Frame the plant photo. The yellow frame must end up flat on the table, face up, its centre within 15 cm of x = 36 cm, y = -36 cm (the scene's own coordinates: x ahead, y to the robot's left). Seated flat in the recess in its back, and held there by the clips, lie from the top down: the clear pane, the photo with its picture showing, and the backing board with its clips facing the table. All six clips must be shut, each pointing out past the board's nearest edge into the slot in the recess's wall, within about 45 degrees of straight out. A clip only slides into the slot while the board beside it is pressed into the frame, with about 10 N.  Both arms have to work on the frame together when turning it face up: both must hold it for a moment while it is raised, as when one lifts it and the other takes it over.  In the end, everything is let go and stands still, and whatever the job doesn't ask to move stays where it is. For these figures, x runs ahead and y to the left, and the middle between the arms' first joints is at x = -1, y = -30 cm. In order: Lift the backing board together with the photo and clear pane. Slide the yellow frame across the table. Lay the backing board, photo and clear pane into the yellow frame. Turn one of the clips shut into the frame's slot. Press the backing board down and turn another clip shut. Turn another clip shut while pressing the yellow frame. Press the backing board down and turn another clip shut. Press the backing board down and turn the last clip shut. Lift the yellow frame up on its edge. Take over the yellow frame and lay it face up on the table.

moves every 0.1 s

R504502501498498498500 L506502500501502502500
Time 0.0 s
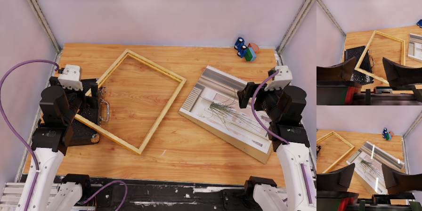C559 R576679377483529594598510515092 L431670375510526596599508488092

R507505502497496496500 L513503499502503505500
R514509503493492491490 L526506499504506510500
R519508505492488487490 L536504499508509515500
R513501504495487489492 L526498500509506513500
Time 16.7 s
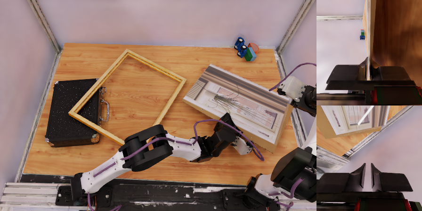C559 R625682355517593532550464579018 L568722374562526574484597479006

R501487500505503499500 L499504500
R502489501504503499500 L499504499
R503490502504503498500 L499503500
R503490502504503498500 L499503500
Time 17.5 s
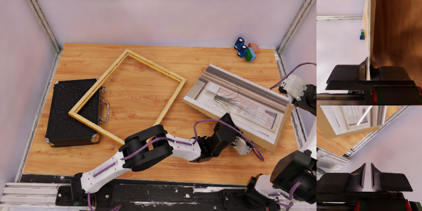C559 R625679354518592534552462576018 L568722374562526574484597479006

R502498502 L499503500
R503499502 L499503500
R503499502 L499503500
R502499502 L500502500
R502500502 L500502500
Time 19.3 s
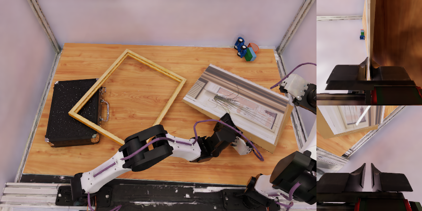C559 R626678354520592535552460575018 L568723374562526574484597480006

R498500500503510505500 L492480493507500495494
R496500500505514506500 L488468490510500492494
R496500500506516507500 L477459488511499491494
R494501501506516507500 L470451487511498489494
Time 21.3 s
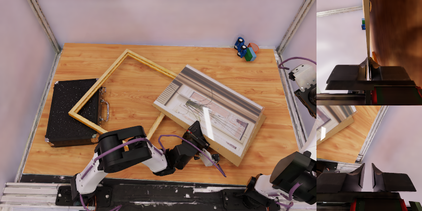C559 R624678354521590538583463542023 L535719364561521576478597491006

R495498503503501502500 L497424509512495472494
R495498503 L499427509511496473494
R495498503 L498428508511496473494
R494498503504503502500 L486420510511496471495
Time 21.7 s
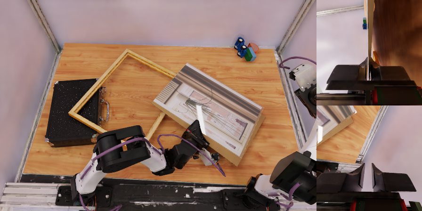C559 R623678354521590538584463540023 L534718364561520576478597492006

R494498503503502502500 L486423510510496471495
R495498502503502502500 L490426509510496471495
R496498500 L500427508510497470495
R496498500503504502500 L493420506510499467495
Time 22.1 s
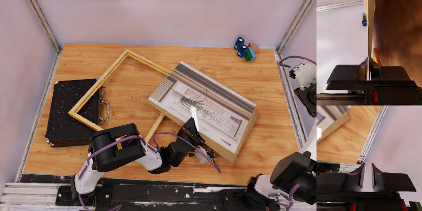C559 R623678354521590539585464537023 L530717366559521578477597492006

R497498500503503502500 L493420505510499467495
R497498500503503501500 L495421505510499467495
R497498500 L502422506511499467495
R498498500 L507425504511500467495
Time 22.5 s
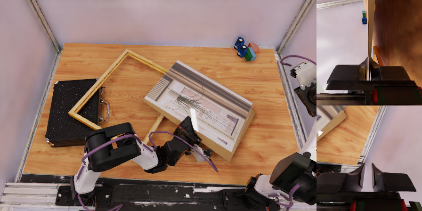C559 R622678355521589540587464534023 L526715366558521579477597491006

R498499500 L508425503511500467495
R498500500 L508425503511500467495
R498500500 L508427503511500468495
R497501500501503502500 L495423505511500466495
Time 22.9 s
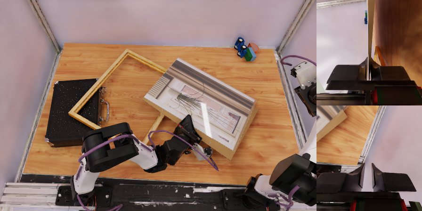C559 R622677355522588541587463533023 L527711366559517579482598493006

R497502499501503502500 L493430505510500469495
R495503500501506504505 L481434507509501470495
R492504500502508505505 L470442506507501474495
R489504501502510506500 L462450506506502476495
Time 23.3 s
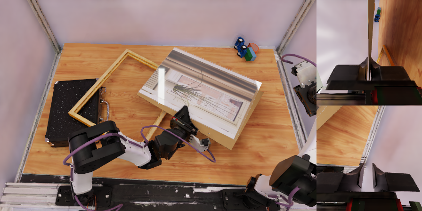C559 R621677355522588542589465528027 L520698369559506580497600495006

R492504500501508505500 L472458503506502479495
R482508501500508505500 L475456502506503479495
R472511503499509506500 L476455501507504479495
R462514504498510507500 L470453501507505479495
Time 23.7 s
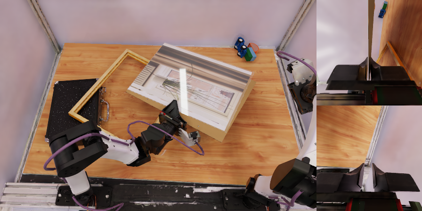C559 R615677357520588544592468523028 L512692372558502581504600494006

R473512501498510505500 L476457501507504481495
R475513500498512505505 L475457502507504481495
R473514500497513505505 L475460501506505481495
R464515503497512505500 L470462500506506482495
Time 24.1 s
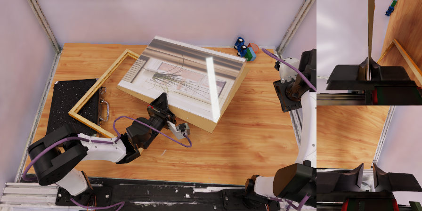C559 R602680360515589543595475517032 L501683375558496582515599495006

R473512502497511504500 L477466499506505484495
R474514501497512504500 L476464497507503481495
R474515502497514504500 L475466495507503480495
R465518504496513505500 L468468494507502478495
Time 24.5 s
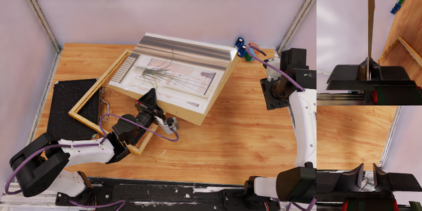C559 R593682361513589543597480511032 L493678376556492582523597494006

R475516503496511504500 L474469496508502481495
R476518505495512504506 L472466496509500478495
R474519505495513503506 L471465494509500477495
R464520507495513504500 L464465492509500475495
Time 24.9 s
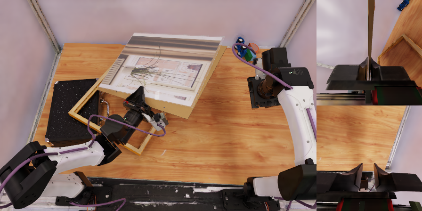C559 R580684363509591541599488504038 L480675376550487585535594494006

R474517506496510502500 L472464493510500478495
R476516506497512503500 L471461494511500477495
R475515507497513502500 L471463494511500478495
R466517509497513503500 L464466493510500477495
